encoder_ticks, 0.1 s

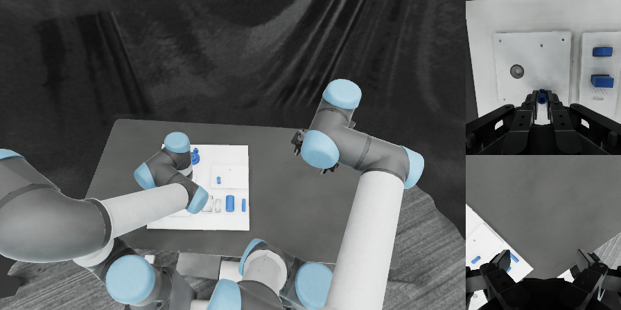R joints -204 -117 116 -90 -89 17, 332 -250 311, 1 1 -100, -66 -75 -1, 85. L joints -215 -91 139 -130 -93 -126, 331 169 48, -15 4 -99, 99 2 -15, 11. Camera -114 -31 1032, 54 2 -84, 4 -100 0
-277,720,3370,1026,1031,2244,85,-394,1017,3627,573,987,620,11

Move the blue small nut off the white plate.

-277,720,3370,1026,1031,2244,85,-429,958,3710,453,1026,582,0
